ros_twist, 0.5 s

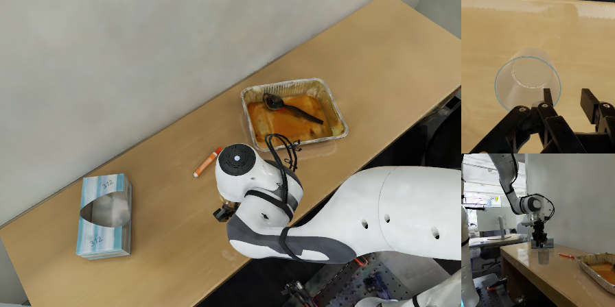R 473 119 111, 0 -4 -100, -2 100 -4, 40. Camera 280 311 974, 35 -30 -89, -64 -77 1

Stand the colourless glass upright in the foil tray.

twist: {linear: {x: 0.000, y: -0.002, z: -0.034}, angular: {x: 0.00, y: 0.00, z: 0.00}}
gripper: {position: 0.040}
